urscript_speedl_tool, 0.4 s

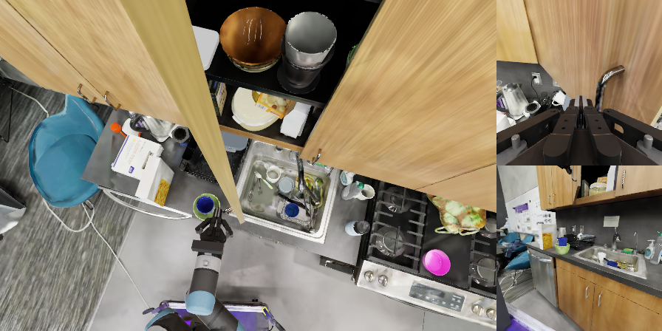R -112 943 96, 10 37 92, 99 0 -11, 1. Camera 1686, -1 96 27, 100 1 0

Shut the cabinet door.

speedl(in_tool([0.011, 0.053, 0.028, 0.11, -0.01, -0.05]), a=5)
rq_move(255)
